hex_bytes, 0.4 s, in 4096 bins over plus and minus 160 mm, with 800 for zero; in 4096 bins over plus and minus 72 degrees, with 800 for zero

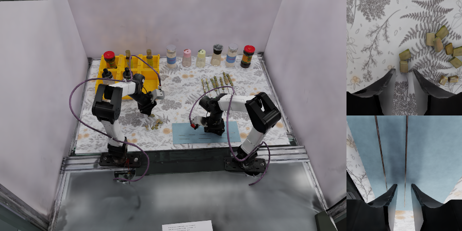R 235 1134 757, -2 100 -1, -7 0 100, 21. L -129 1112 877, 54 84 10, 20 -1 -98, 26. Camera 1155, 0 79 61, 100 0 0

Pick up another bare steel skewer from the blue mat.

800800800800800800C248037FC7FE800800800B4E
